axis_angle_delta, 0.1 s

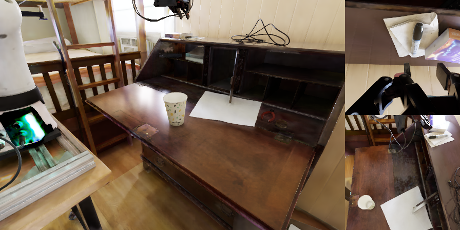R 824 39 375, 69 4 -72, -6 100 0, 43. Camera -34 -642 344, 65 59 -48, 67 -74 -1

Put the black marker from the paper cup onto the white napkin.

position: -0.4 -0.1 0.1; rotation: 0.11 0.80 -0.59 0.8; gripper: 4.3
